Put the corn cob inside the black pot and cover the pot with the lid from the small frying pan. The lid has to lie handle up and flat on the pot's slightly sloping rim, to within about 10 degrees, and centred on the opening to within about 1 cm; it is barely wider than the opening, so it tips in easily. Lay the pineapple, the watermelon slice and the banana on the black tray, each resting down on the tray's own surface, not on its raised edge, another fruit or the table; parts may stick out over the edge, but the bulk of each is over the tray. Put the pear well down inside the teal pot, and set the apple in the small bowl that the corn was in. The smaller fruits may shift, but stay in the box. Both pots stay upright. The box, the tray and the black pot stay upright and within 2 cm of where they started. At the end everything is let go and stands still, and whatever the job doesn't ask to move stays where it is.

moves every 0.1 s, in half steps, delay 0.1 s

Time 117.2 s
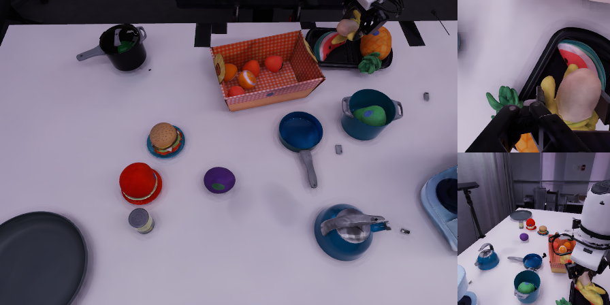C563 R579647414490599504457492590054e544499484

R513496480496494496490
R511496483498496496490
R507498487
R502502491
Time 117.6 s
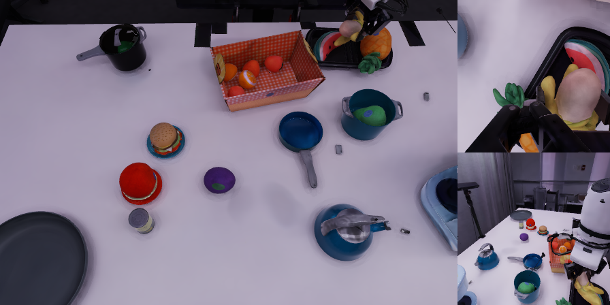C563 R580646412492600502454495589054e544500484

hold
hold
hold
R502498504
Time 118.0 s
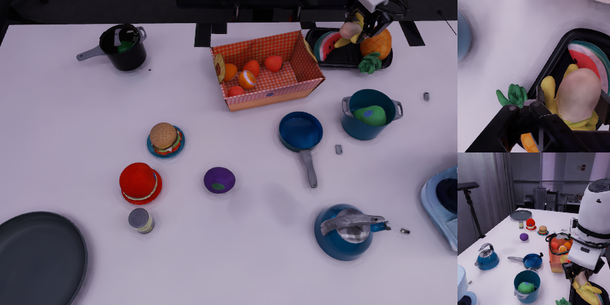C563 R580647411492600502454494589054e544500483

R503498503
R502498504
hold
hold
hold
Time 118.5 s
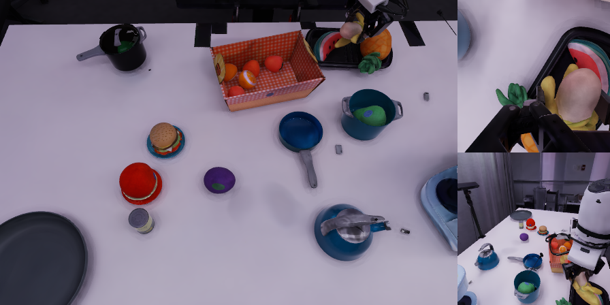C563 R580647411492600502454494589054e544500483

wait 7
R499508501500500503490
R501520501502502504490
R503544503506504514490
R506566503509506522490
R504580498509506522490
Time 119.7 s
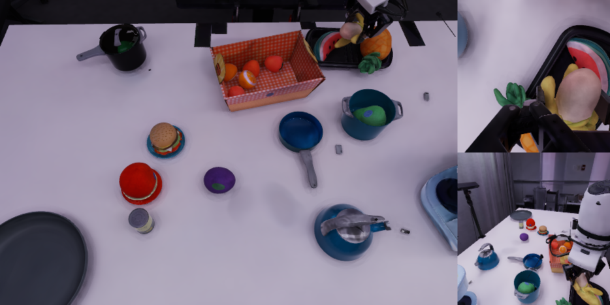C563 R581649413490599504455492589054e545502481

R501586490506504517490
R494578486505504513490
R488568484502504510490
R489552482499504507490
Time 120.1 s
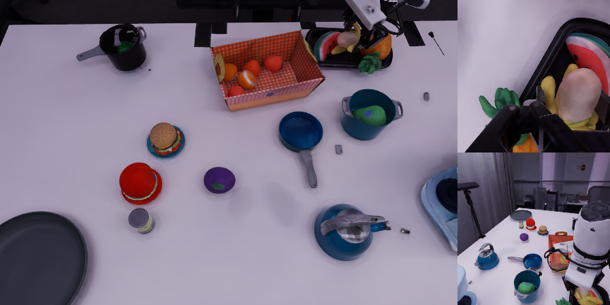C563 R581660414485599509456485589054e549507474

R494542483496502507490
R496528483495502506490
R498520485495502506490
R498514485496502504490
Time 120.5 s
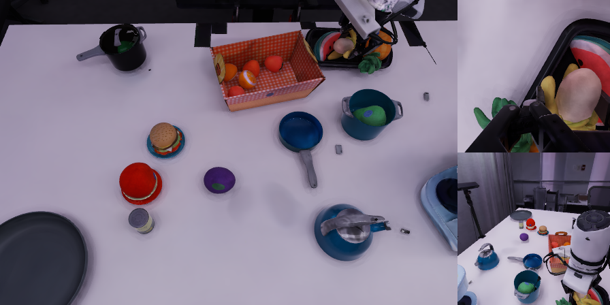C563 R581663414485598509456485589054e550509471

R495512485497502506490
R495512485497502506490
R495512485497502506490
R495512487497502506490
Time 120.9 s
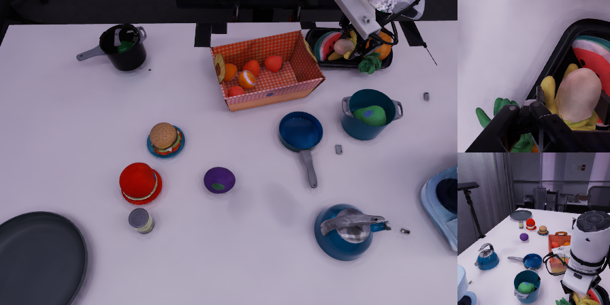C563 R581664413484598508457486589054e550509471

R497508492
R498504496
hold
hold
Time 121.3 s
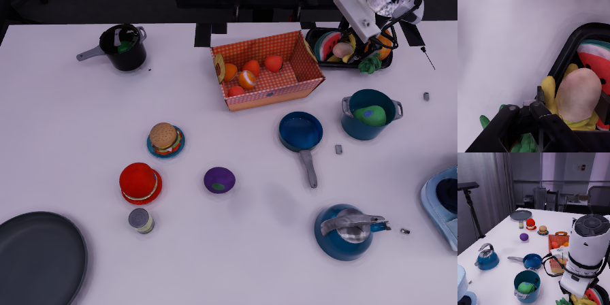C563 R581665412483598507457486589054e551510469

R497496503
R497496503
R497496503
R497496503
R497496503
R497496503
R497496503
R497496503
R497496503
R499496501
R499496501
R499496501
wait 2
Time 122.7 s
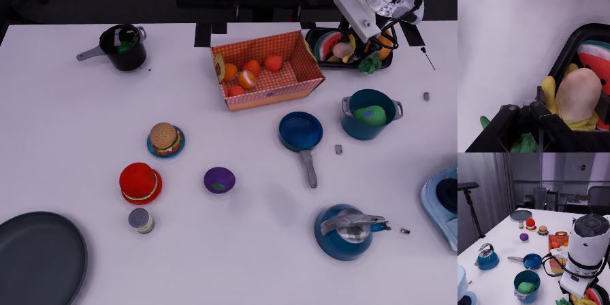C563 R581665412482598507458486589054e551510469

hold
hold
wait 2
R500500503500500500514
R500500503500500500510
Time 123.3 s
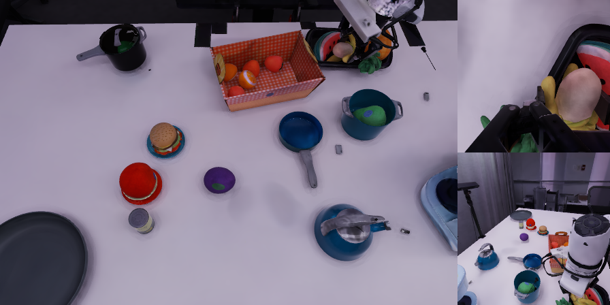C563 R580665412482598507458486589054e551510470

R501500501500500500510
hold
hold
hold
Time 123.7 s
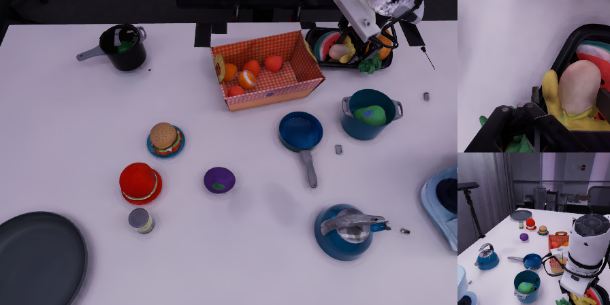C563 R580665412482598507458486589064e551510470

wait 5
R501486499
R503470497
R504432493
R507400490
R507372493
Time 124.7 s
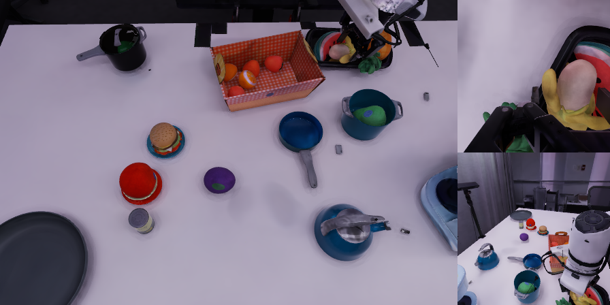C563 R581659411481598507458486589064e550507474

R506356497
R503368503503500494500
R499386507503498494500
R499420510503498494500
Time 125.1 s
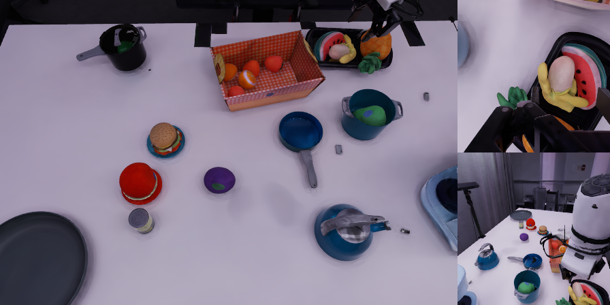C563 R581639410480598506459486590064e546500484

R498448511505498494500
R500476511505498494500
R502494507505498494500
R504502504505498494500
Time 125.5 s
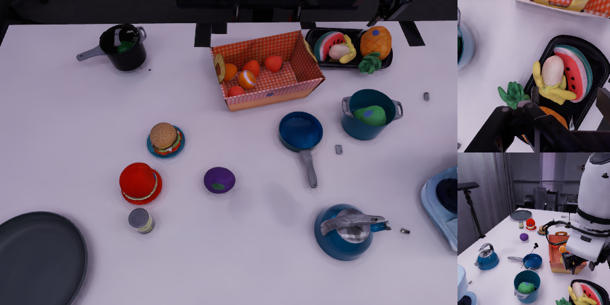C563 R580632411480598505458487590064e544497490

R504504504505498494500
R506504503505498494500
R507502501505500494500
R506502500
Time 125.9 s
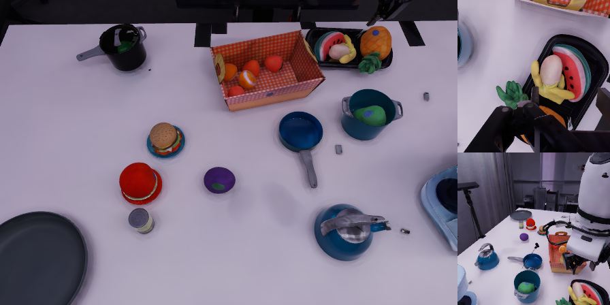C563 R581632412481598507458486590064e543497490

R504502498
R503502497
R503502497
R503502497
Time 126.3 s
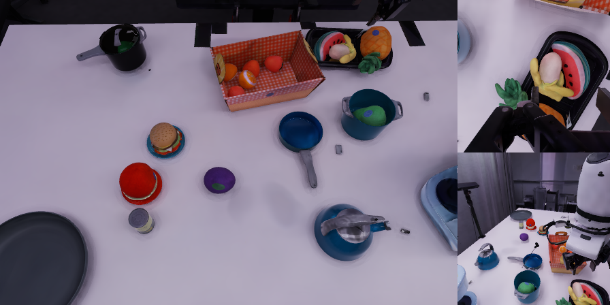C563 R581632412483598508458486589064e543497490

R503502497
R503502497
R501502496
R501502496
R501502496
R501502496
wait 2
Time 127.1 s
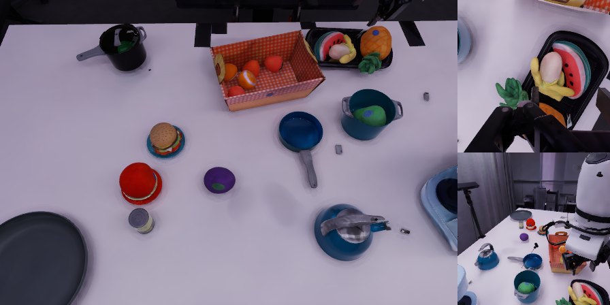C563 R581632411483598508458485589064e543497489

hold
hold
hold
hold
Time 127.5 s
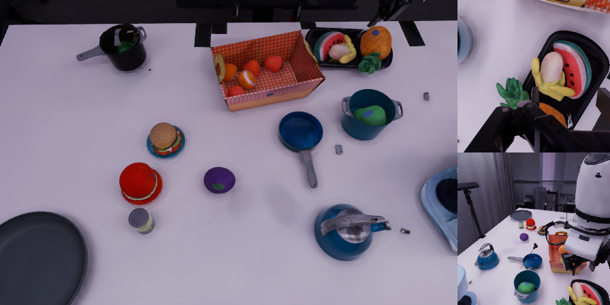C563 R581632411483598508458485589064e543497489

hold
hold
hold
hold
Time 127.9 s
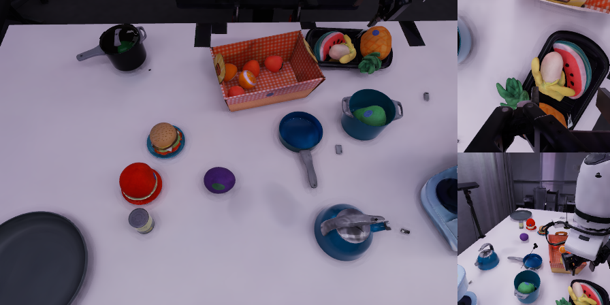C563 R581632411483598508458485589064e543497489

hold
hold
hold
hold
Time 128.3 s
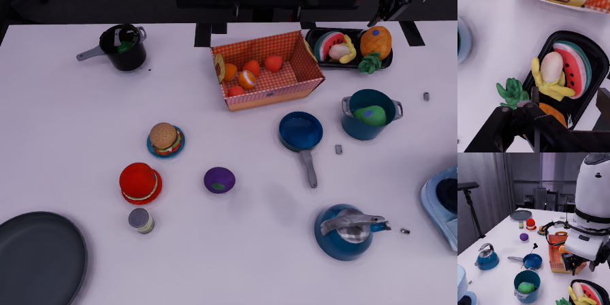C563 R581632411483598508458485589064e543497489

hold
hold
hold
hold
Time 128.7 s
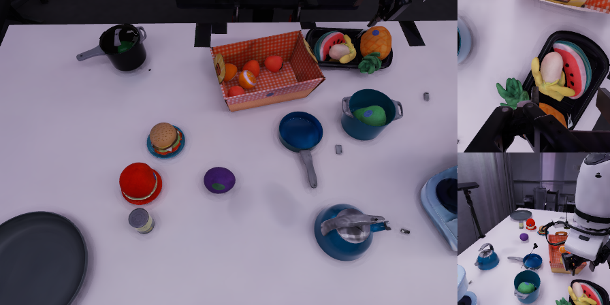C563 R581632411483598508458485589064e543497489

done
